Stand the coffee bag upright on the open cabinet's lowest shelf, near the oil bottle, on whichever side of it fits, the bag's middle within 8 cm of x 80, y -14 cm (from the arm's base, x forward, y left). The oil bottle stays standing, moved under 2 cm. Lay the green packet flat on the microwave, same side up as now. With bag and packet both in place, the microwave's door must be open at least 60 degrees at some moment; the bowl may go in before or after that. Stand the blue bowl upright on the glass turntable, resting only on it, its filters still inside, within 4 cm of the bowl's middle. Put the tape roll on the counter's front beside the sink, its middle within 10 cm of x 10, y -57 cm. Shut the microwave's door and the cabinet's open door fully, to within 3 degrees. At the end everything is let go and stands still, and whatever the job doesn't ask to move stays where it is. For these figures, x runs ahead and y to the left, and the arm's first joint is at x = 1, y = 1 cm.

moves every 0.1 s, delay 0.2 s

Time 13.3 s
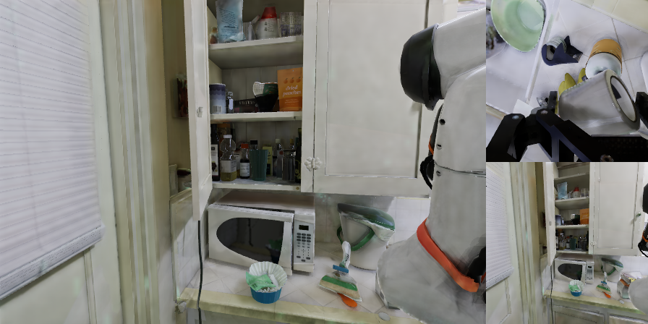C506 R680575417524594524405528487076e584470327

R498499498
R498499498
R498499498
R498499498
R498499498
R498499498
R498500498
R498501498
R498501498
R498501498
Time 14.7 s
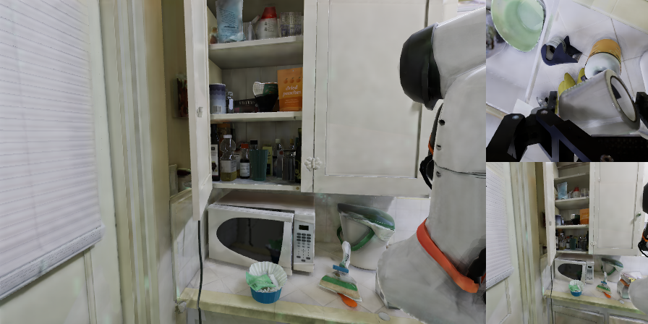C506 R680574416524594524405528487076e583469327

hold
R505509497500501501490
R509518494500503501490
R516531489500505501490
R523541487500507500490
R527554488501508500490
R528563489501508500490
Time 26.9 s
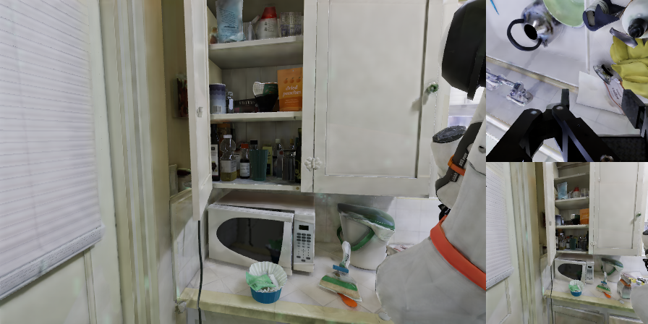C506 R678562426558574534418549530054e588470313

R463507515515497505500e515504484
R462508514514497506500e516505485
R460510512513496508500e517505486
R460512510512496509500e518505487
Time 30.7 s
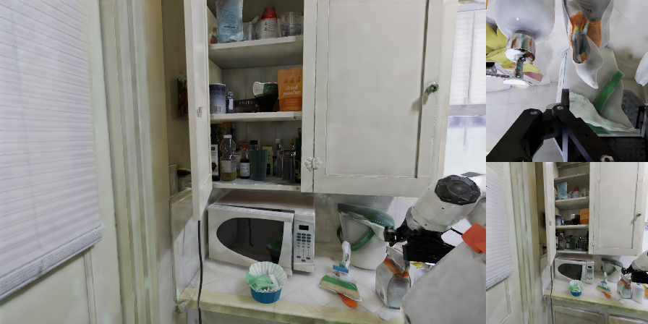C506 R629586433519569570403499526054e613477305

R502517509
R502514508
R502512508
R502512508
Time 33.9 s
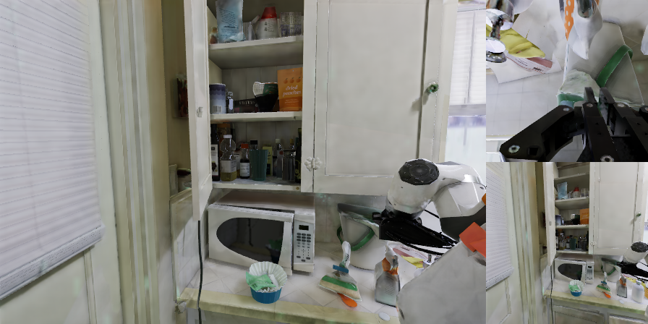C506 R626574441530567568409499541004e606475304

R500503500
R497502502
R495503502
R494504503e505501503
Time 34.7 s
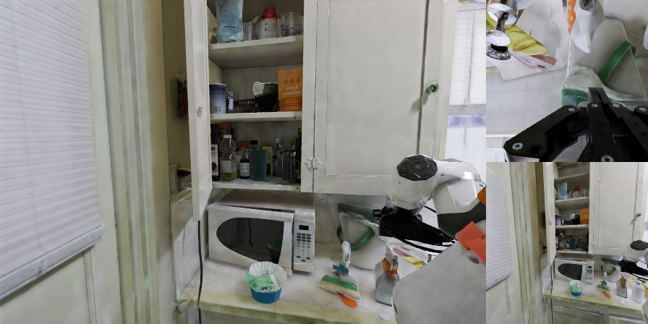C506 R627573441531567567409500542001e603475303

R501519499503497499522
R501519501504498499530
R501518502505497499521
R501520504505498499525
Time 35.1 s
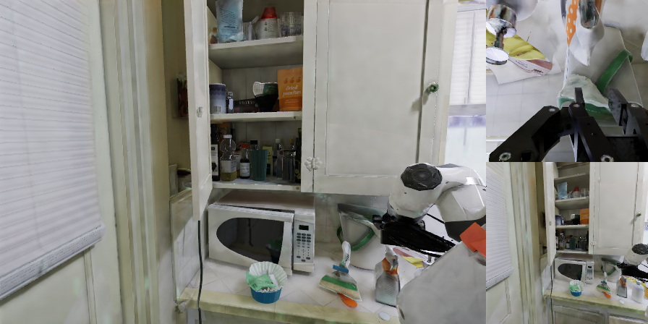C506 R627579439529566569408500539036e609476304

R502521506505498500516
R502523508504498500510
R501524510503499500500
R502522512
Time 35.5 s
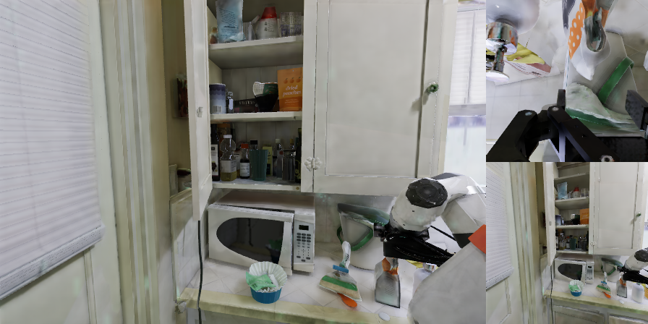C506 R627585439529564571407500537061e615478305

R502519513
R502516513
R503515512
R503510509
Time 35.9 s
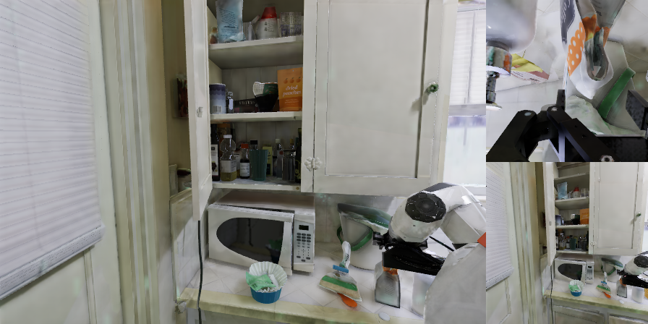C506 R627592440529564572407500537062e621480310

R504509509e515508509
R504508508e516509506
R504508509
R503507509
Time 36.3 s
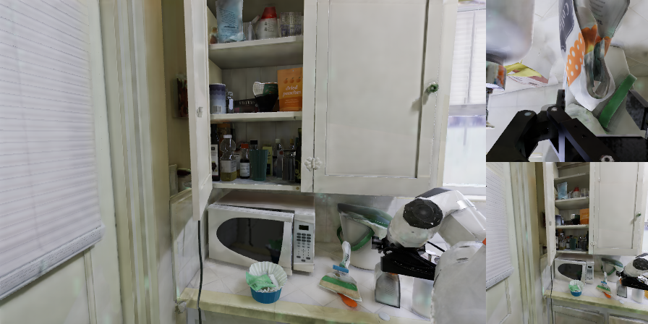C506 R628596442529564571407500538062e625482313

R502507509
R502507509e520514502
R502505509e520514500
R502502508
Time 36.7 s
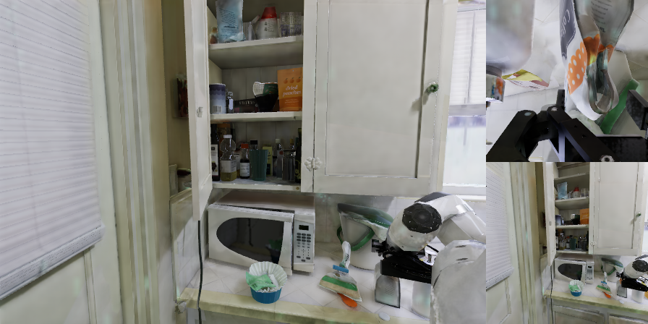C506 R628599443529564571407500538062e628484315

R502500507502498500500
R503498506502498500460
R503498506502498499460
R502498506502498499460
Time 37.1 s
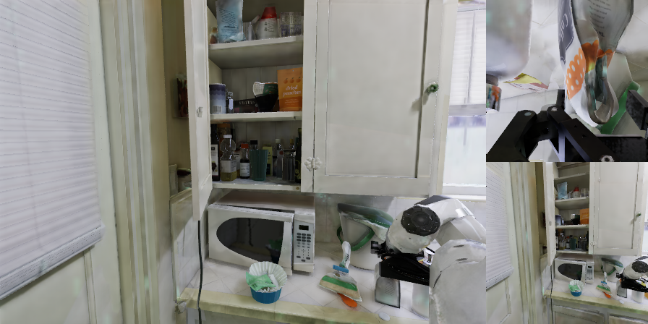C506 R628600443529564571408499538061e631486315

R502498505502498499460
R501499504501499500460
R500499503501500500465
R500499502500500500465
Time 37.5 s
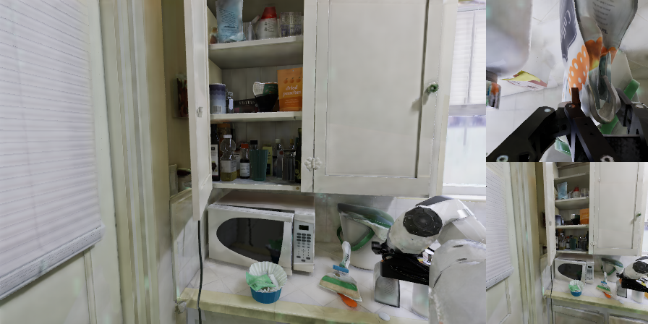C506 R629600444528563573407499537035e632487315

R500499501500500499465
hold
hold
hold
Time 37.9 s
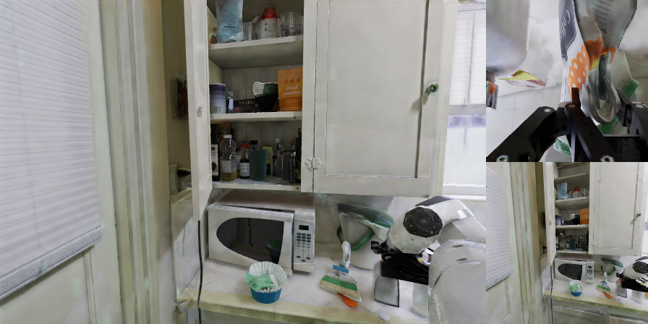C506 R628600445528563573407499536035e632487315

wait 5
R500493500
R500487500
R501482499
R502480497e487492487
R502479495e484491485
R500478494
R498472494
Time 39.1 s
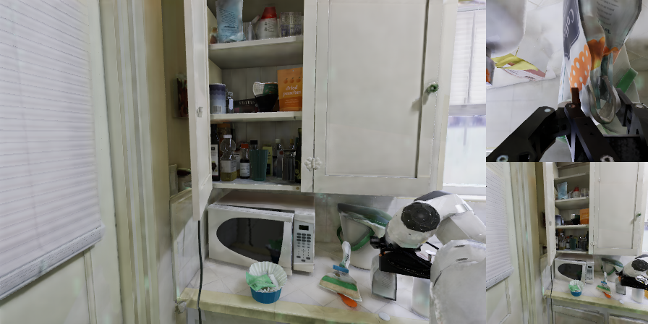C506 R628594446529561574407500536035e630485313

R496468494
R495465494
R495466494
R495472493
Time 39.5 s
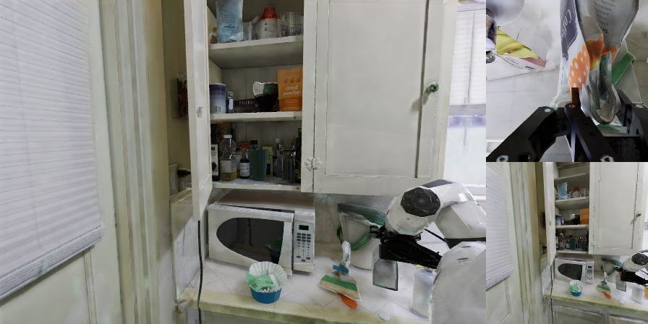C506 R628585447529561574407500536035e625483309

R496477493
R497488493498500502490
R498496493498500502490
R498502493498500503490
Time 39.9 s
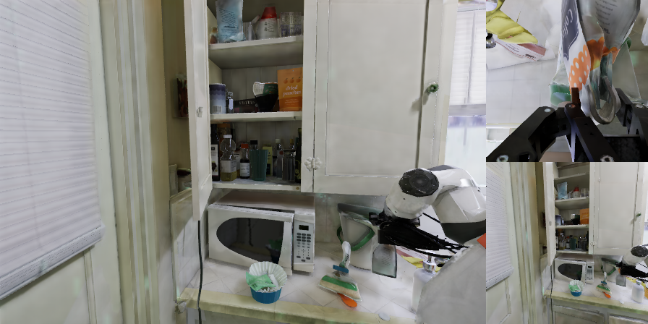C506 R627575447529561574407501536035e618480305

R497503494498500503490
R497503494498501503490
R497503494498501503490
R498503495
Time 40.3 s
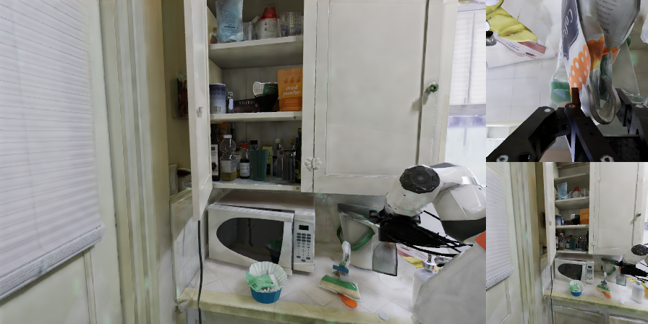C506 R627574446529561574407501536035e617479304

R499503496
R499502497
hold
hold
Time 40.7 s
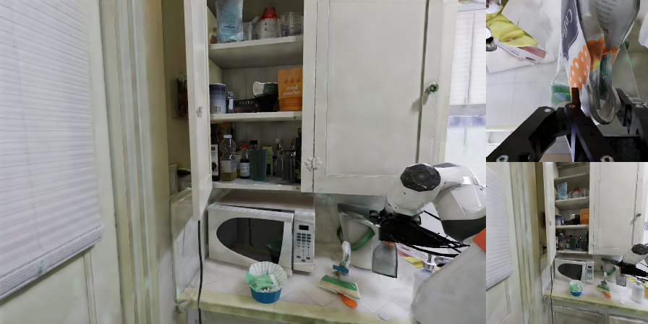C506 R626575445528563572407499537035e615479304

hold
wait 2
R492493498501501499490
R483486495501502499490
R471477490501504499490
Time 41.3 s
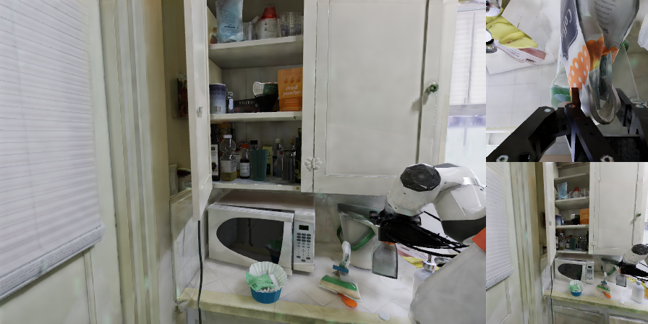C506 R626575445528563572407499537035e614479303

R465471486501506499490
R457464482501507498490
R452459479501507498490
R447455481501507497490
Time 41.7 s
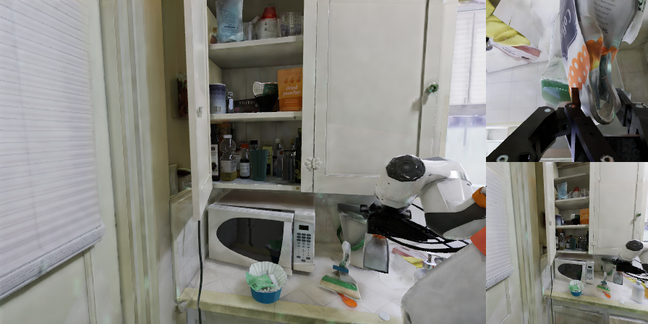C506 R617568444530563571408498540035e609478299

R445452484501506498490e500517463
R445452491501504498490
R444452498501502498490
R444453508
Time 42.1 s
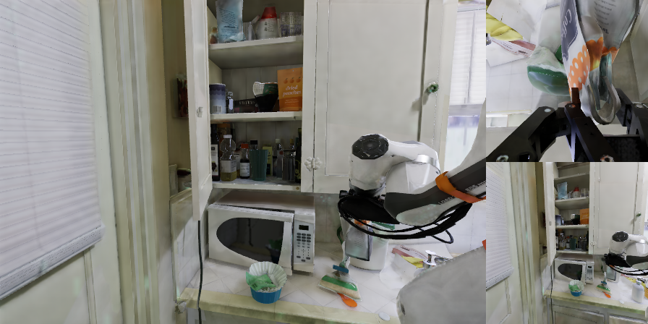C506 R599555441534563570411499545035e606480289

R443451517501500499490
R443450524500499499490
R442450529
R441453533499498498490
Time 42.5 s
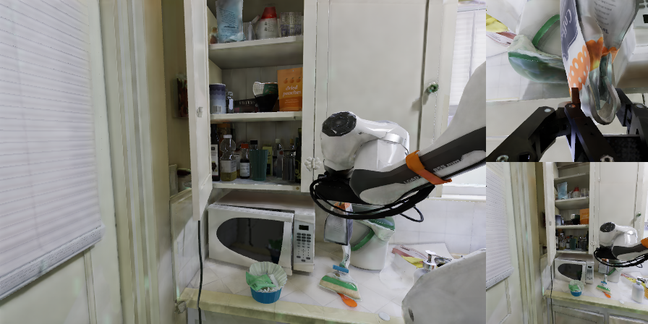C506 R579540441534562571410498544035e605480290

R439455536499497498490
R438459539499495498490
R438462542499494498490
R437466545499492497490
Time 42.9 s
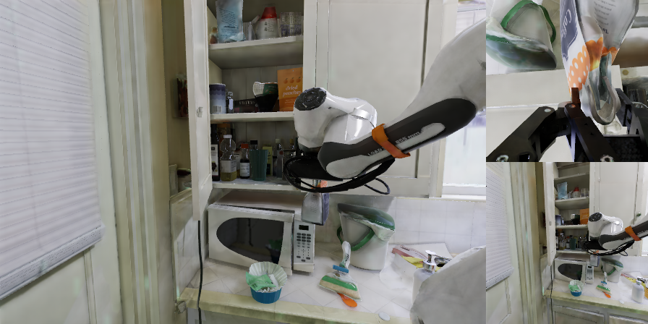C506 R561527449529561573408498538035e603476299

R437468547499490497490
R435472550499487498490
R433474553499485499490
R434477556499483499490
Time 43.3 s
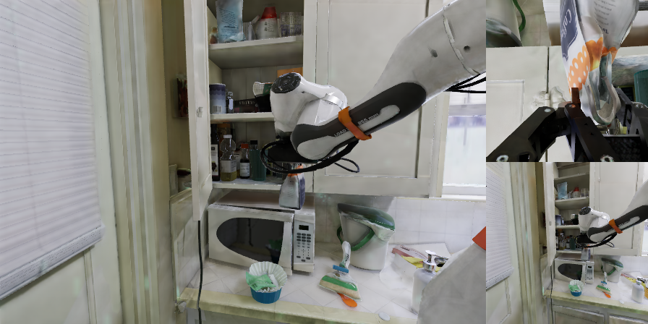C506 R545519457522561576404499529035e597472309

R434478558500483499490
R437479557500483498490
R439480555500484498490
R448483553501487498490
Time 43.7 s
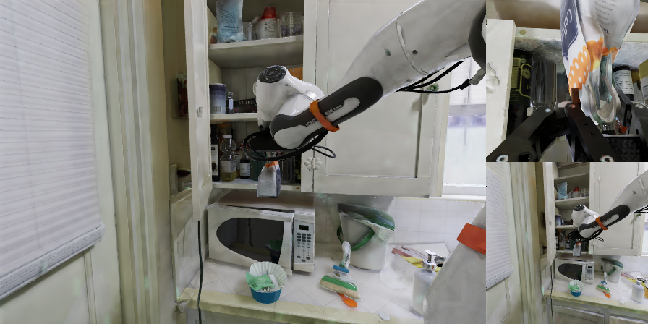C506 R524512471506562578400499508035e588470323

R456486552501490498490
R466491552501494498490
R473494552501497498490
R479496553
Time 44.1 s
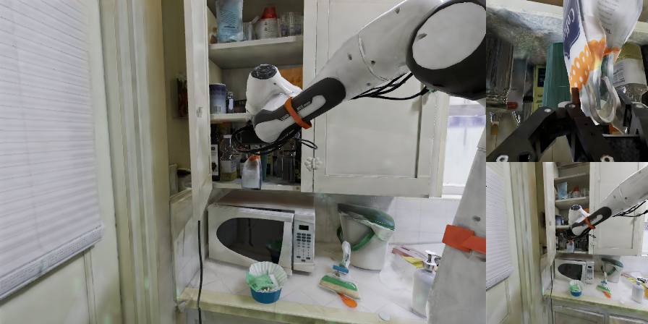C506 R512508482497563578400499496035e580470333

R483497553
R486498549
R488498545
R490498538
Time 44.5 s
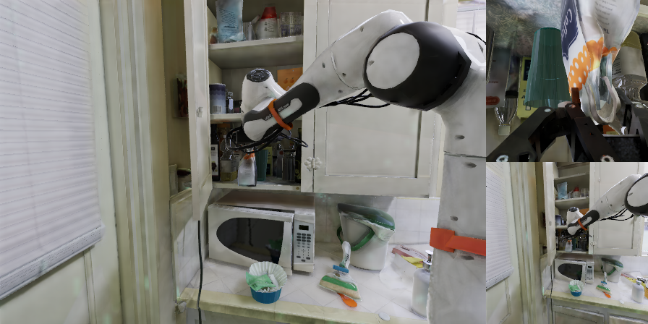C506 R507508496495563578400499494035e571473343

R491497534
R493497530
R493497529
R494498528
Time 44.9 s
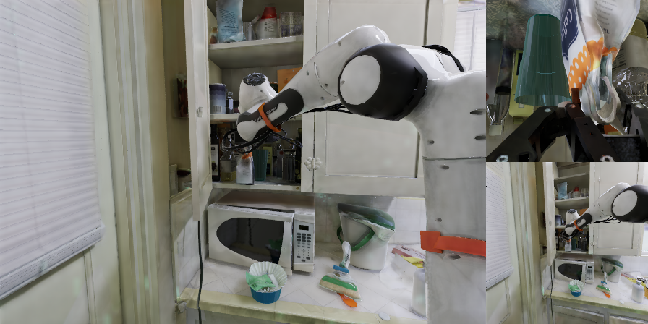C506 R506509504495563578400500494035e566476350

R494499528
R494500527
R493501527
R493503523
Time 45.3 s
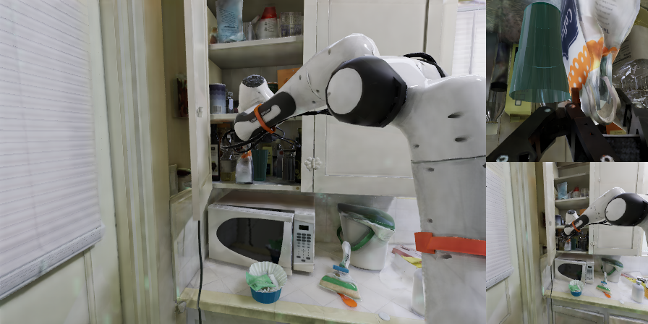C506 R505508509495562578400500494035e563478354

R493505520
R494506515
R494507511
R495505508
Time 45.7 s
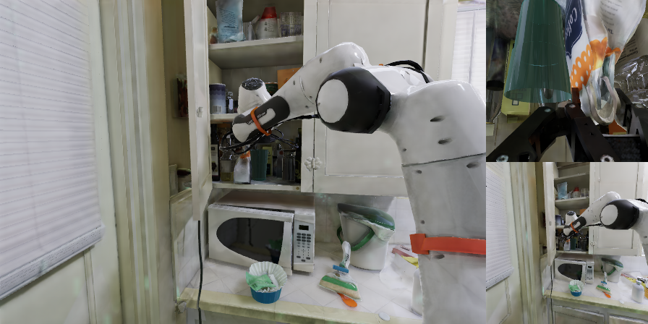C506 R505510513495562578400500494035e561480357

R496504507
R497504506
R497504506
R497504506
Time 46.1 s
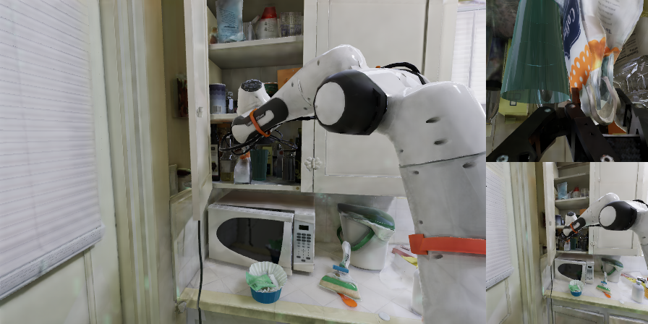C506 R504510514495562578400500494035e560481358

R497504506
R497504506
R498504505
R500503503
R501503501
R502503499
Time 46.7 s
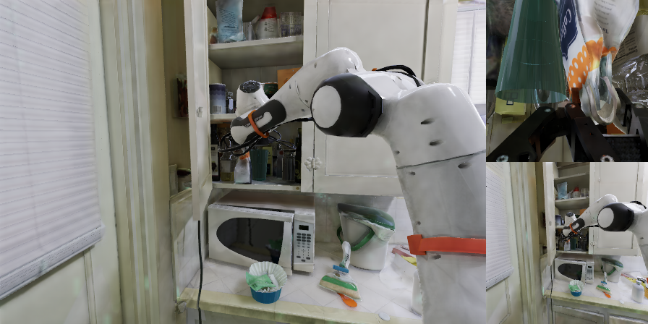C506 R503510516495561579400501494035e559482359

R502503498
R502502498
R502502498499501500521
R502502498499501500521
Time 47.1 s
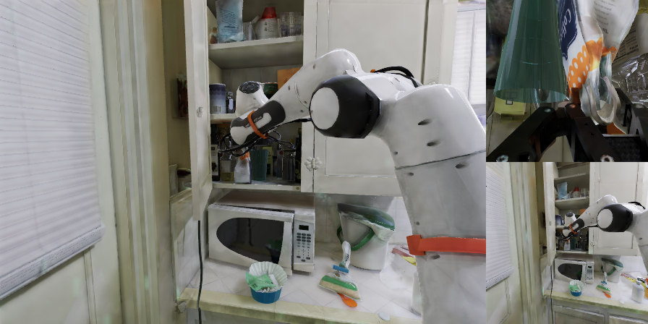C506 R503510516496561579400501494035e559482360

R501502498499500500521
R500500499500500500515
R499498499501499501506
R499497499
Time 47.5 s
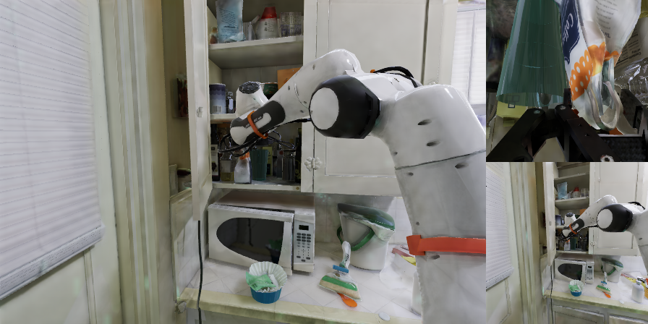C506 R504512516497562578400501495057e559482360

R499497499
R499497499
R499497499
R500498498
R500499498
R501500498
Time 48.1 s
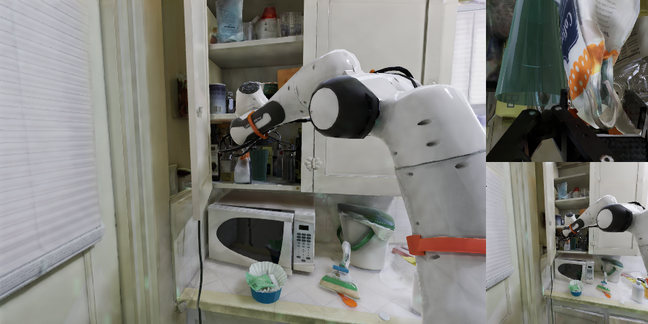C506 R503511516496562579400501494056e559482360

R502495490
R502489482
R503484473
R502482465
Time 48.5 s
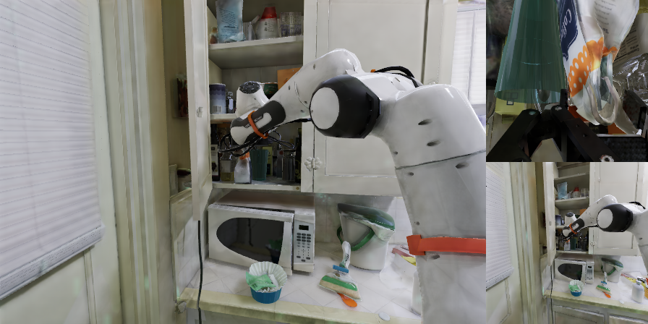C506 R503510516495561579400500494056e559482359

R505487456
R508493448498501498500
R512499439497501498500
R515503432497501497500
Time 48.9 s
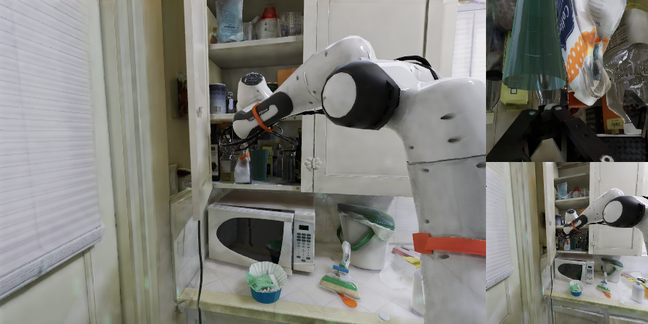C506 R504503507494560580400499493056e564477352

R517514428498499494500
R518523426499497491500
R519541429501494486500
R519554433502491482500
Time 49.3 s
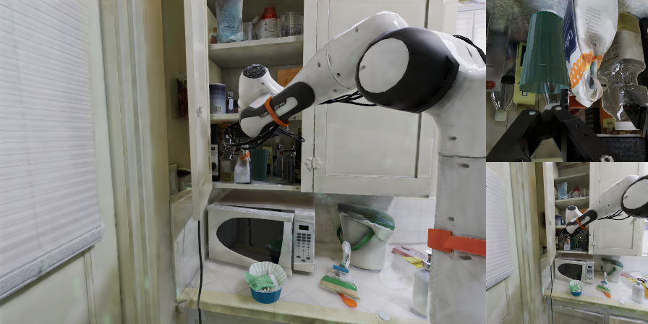C506 R507504491496560580400503493056e573472340

R518562438503490479500
R516564442503488479500
R515563445504488479495
R515560448505488479495
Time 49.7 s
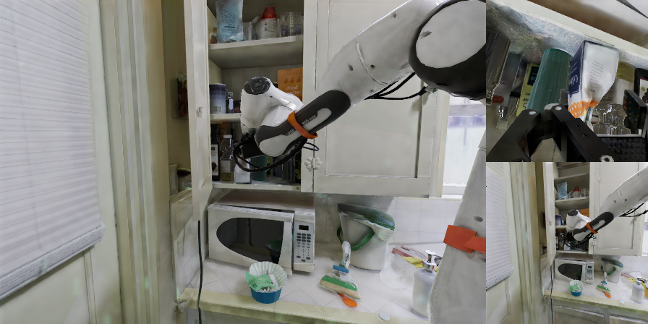C506 R511518476500559581403520485056e582470331

R513559450506490478493
R511558451507490478500
R507557453507492478500
R505555455508494478500
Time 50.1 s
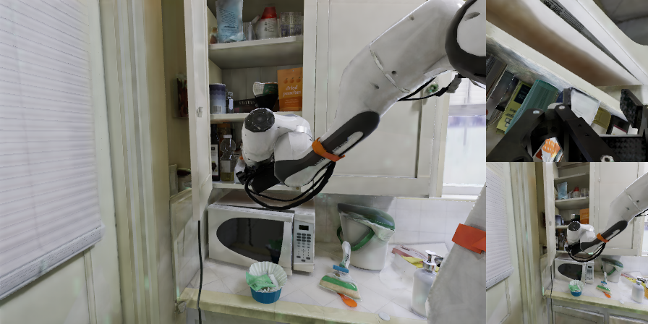C506 R513541459502555583414544473049e586469324

R501553458509495478500
R497552461510496478500
R493553463511496478493
R489555465511496478493
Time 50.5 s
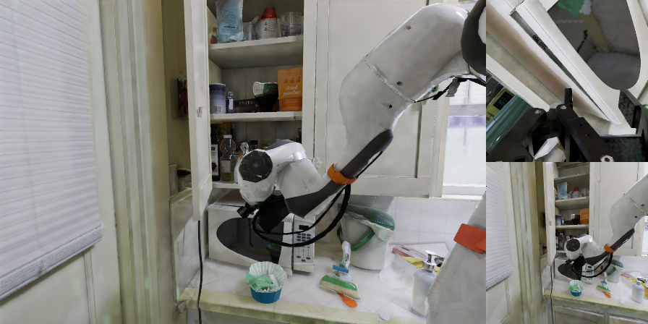C506 R514561444508549587428564471049e584469322

R485557466510495479492
R483558467510495479500
R481560470509496479500
R480562472509498479500
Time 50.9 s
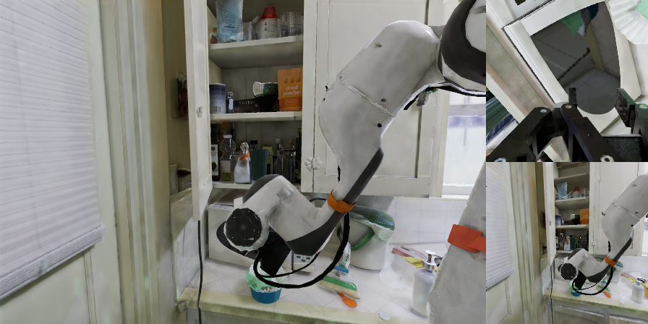C506 R513576432514541590444578473040e577470326

R479562479507502482500
R479562485504506484500
R479557494502509487494
R479551499501511489494
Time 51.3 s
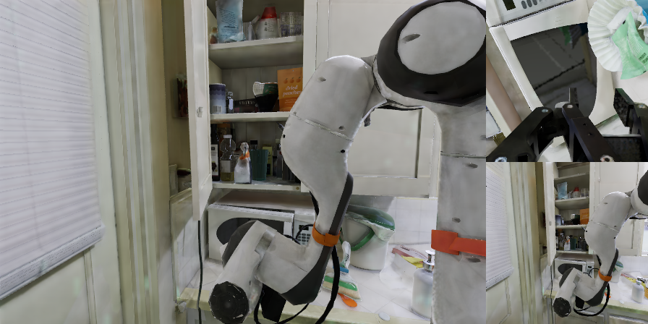C506 R511596421521530593464591479039e558475337

R481542503501511492495
R483534504501511494500
R485521504501508496500e465526513
R488511504502505497500e477517505
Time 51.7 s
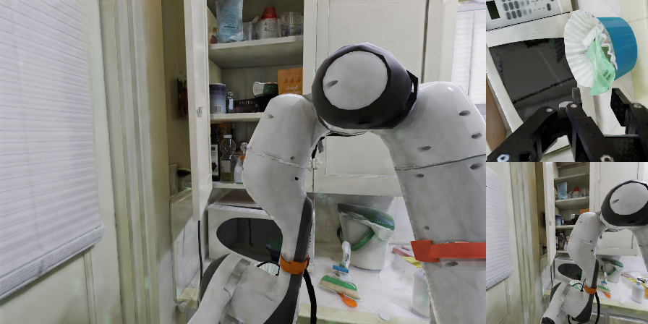C506 R509610419531528591470594481033e543483346

R490502504502503498500
R492497504502502498500
R493496504502502499500
R494496504502502499500
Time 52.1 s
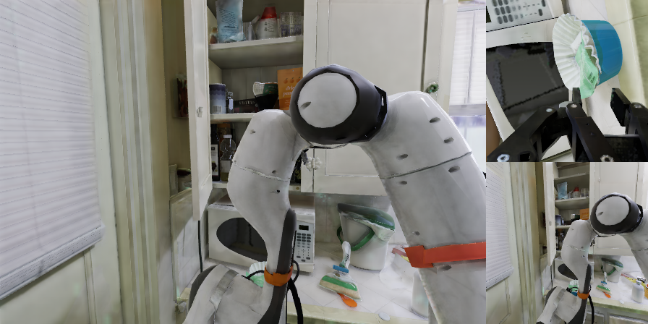C506 R507614419534528590471594481033e538487348

R494497503
R496500502
R498501501
hold
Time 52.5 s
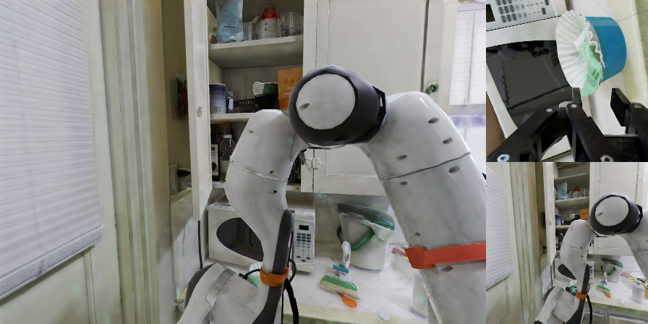C506 R506612420536527589471594483033e537488348

hold
hold
hold
hold
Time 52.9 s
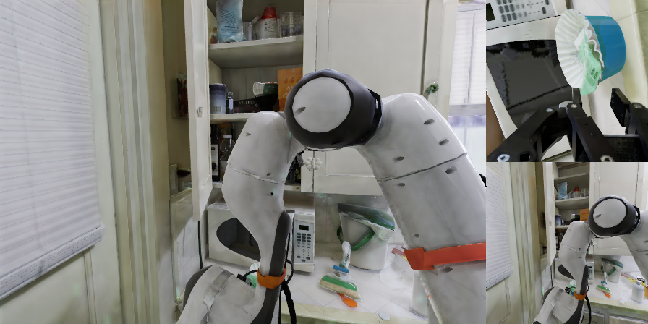C506 R505613420536526589472595484033e536489348

R503506506500499500500
R506514512500498500500
R508520518
R508524522500496500500
R506523522499496502500
R504521521499496503500
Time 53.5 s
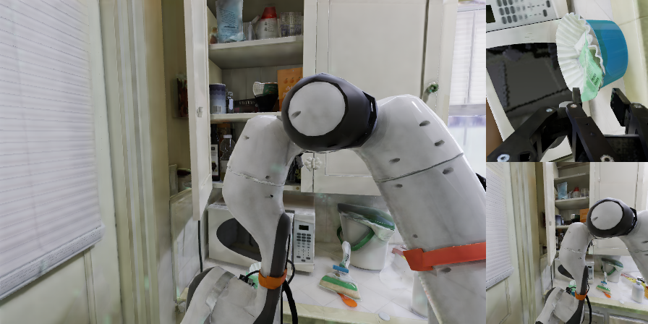C506 R508615424537525590474595484033e535490350

R503517520499497504500
R502514520499497504500
R501513520498498504500
R501513520498498504500
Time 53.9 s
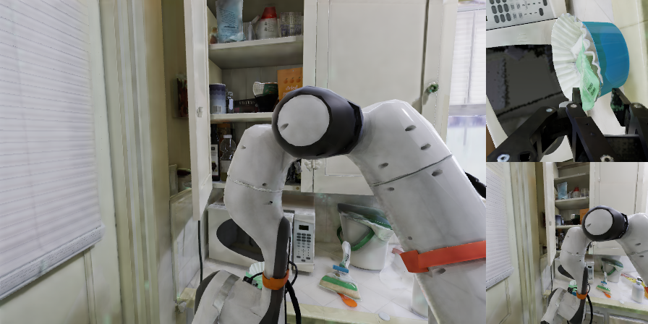C506 R510618428536524590475596485033e533493352

R500511515498498504500
R499510509498498503500
R498509505498497503467
R496508503498497503467
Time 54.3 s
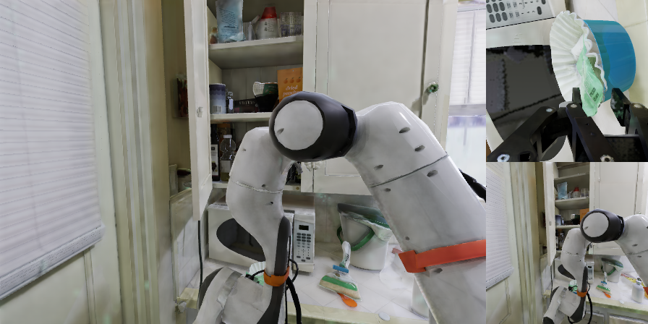C506 R512620433536524590475596485033e533494354

R496508503498497503469
R497508503498497503479
R499507502499498503489
R500505501
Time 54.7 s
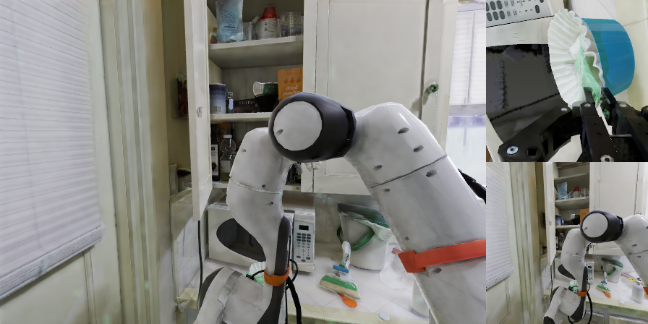C506 R511621433535525590474595483005e533494355

R501504499
R500504497
R500504497
R501504497
